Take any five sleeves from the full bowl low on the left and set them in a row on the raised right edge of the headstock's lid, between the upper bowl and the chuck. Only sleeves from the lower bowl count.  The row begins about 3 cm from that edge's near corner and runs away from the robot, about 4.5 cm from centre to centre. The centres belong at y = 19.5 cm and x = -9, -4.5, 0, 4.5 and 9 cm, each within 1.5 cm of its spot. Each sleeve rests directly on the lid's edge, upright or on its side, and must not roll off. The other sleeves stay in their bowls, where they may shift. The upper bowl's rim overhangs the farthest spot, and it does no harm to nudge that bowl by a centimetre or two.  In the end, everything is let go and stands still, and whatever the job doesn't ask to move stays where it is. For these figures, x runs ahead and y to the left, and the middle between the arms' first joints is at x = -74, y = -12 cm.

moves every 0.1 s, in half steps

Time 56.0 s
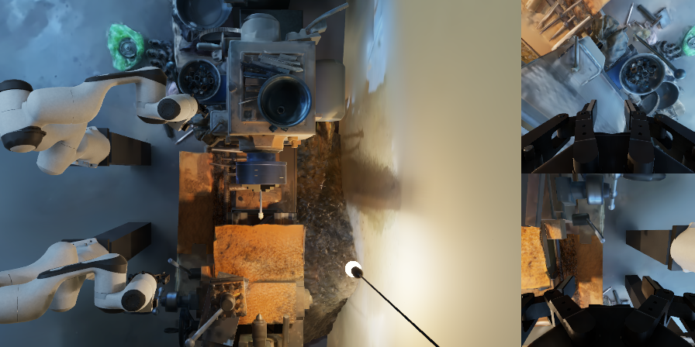C592 R406917152495600501400495502085e292829153 L451923317517597519420502560036e328823292

L490582547493498505500
L493568540495498505500
L492570542497498507500
L492574544495498507500
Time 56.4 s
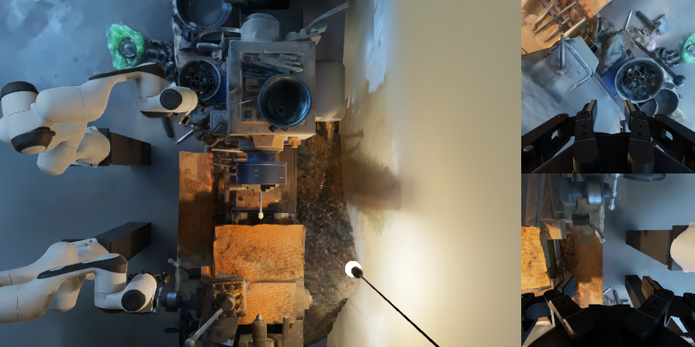C592 R406917152495600501400495502085e292829153 L448933323514598515419503558036e334823291

L491582551493496507500
L494568544497498505500
L492572546499498506500
L492574546497498507500
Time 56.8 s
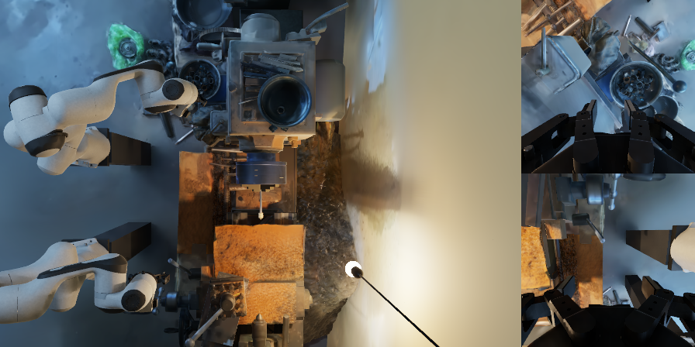C592 R406917152495600501400495502085e292829153 L446942329511599511417503556036e341824288

L490584553495496507500
L493568548499498506500
L492572552500498508500
L494574552500498508500
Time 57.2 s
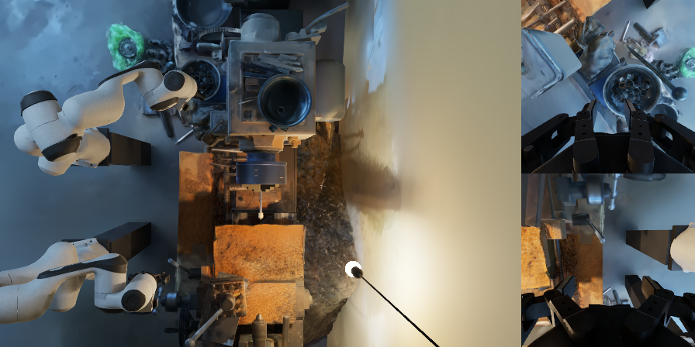C592 R406917152495600501400495502085e292829153 L443952334508599506416504554036e351826285

L495582558498498509500
L501566549500498508500e591536475
L501574549500500508500e596542480
L505578546500500508500
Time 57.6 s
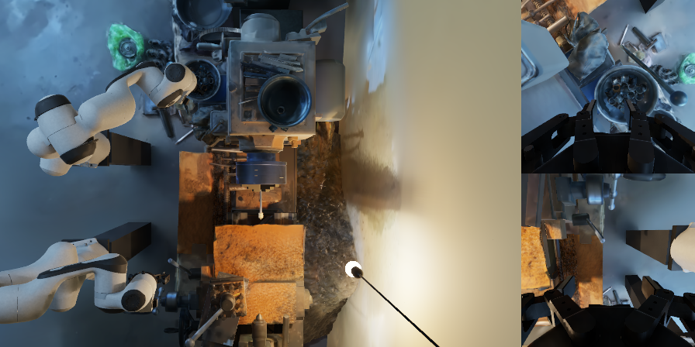C592 R406917152495600501400495502085e292829153 L441961340506600502414504551036e361830283

L501590551498500509500
L502574544500500508500
L502578544501500508500
L506584542499500506500
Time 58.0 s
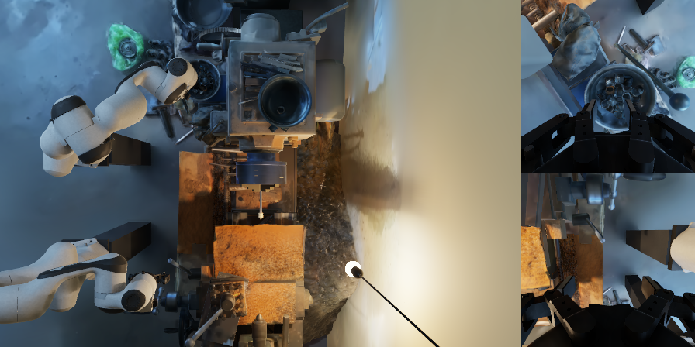C592 R406917152495600501400495502085e292829153 L439971345503600500413502550036e371835283

L506594542
L507578535
L504584534501502506500
L508584529
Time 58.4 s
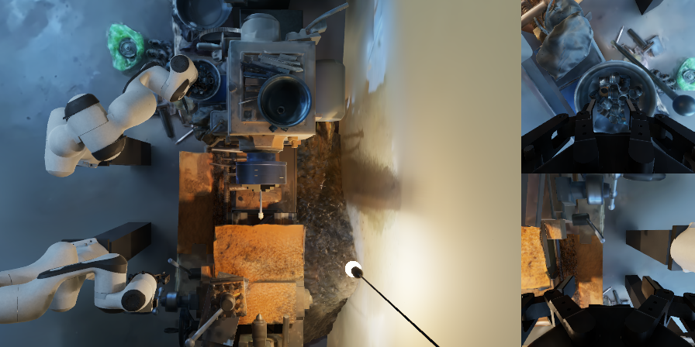C592 R406917152495600501400494502085e292829153 L438982349501600499413502549036e379841286

L511584528
L511580526
L510562522e538544527
L512552518e531538525
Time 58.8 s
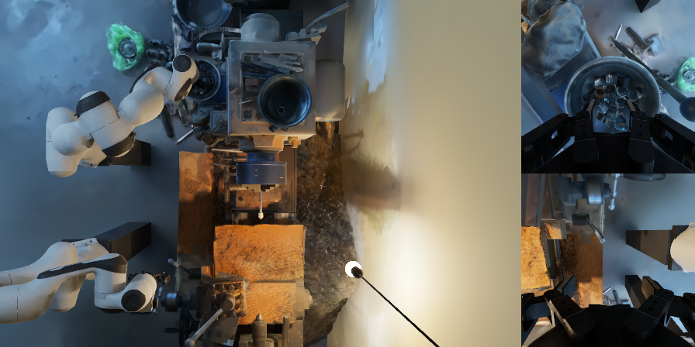C592 R406917152495600501400494502085e292829153 L437991352500600499413500549036e385847289

L513544514
L512540512
L510538510
L510538508
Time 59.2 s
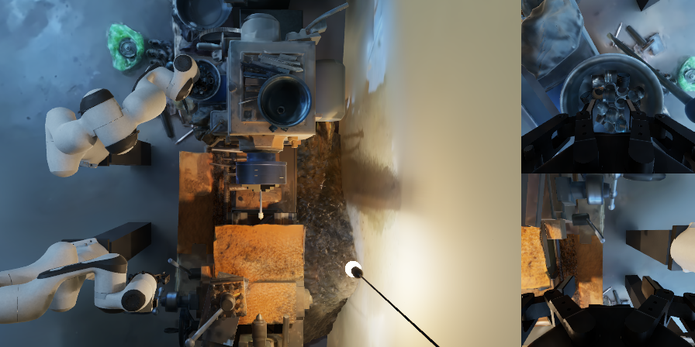C592 R406917152495600501400494502085e292829153 L438995353500600499413500549036e386850291

L510536508
L510536508
L510536508
L510530508
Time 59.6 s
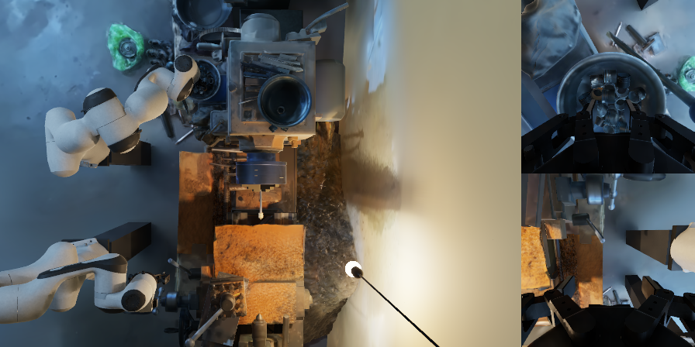C592 R406917152495600501400494502085e292829153 L438998354500600499413500549036e388851292

L509524506
L511520506
L511516504
L511516504
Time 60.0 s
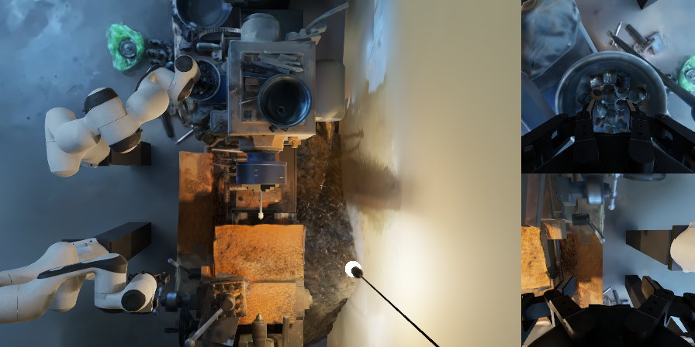C592 R406917152495600501400494502085e292829153 L438999354500600499413500549036e389853292

L509516504
L507514505
L505510503
L502506502
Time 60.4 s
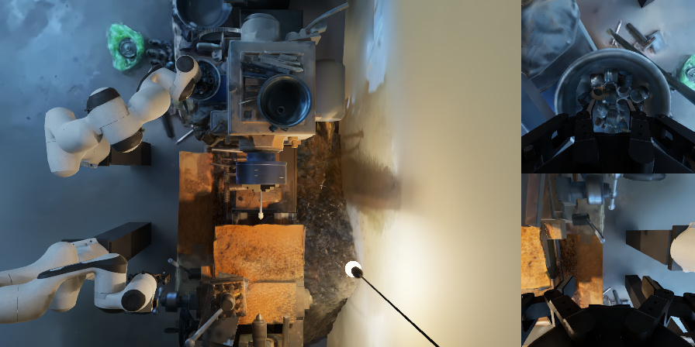C592 R406917152495600501400494502085e292829153 L439999354500600500414500550036e390854293

hold
hold
hold
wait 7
L500514498498496500500
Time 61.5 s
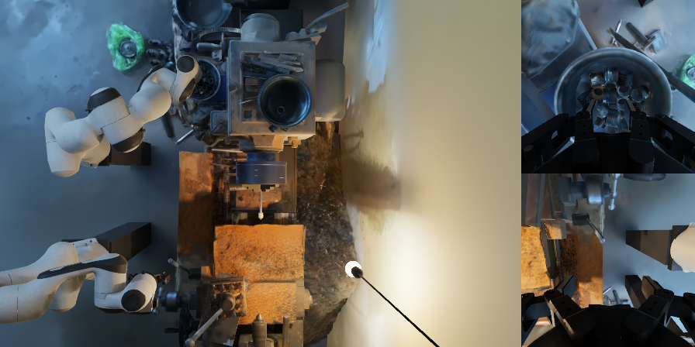C592 R406917152495600501400494502085e292829153 L439999355500600500414500550036e390854293

L500530498
L500544498500494502500
L500554500500494502500
L503546504
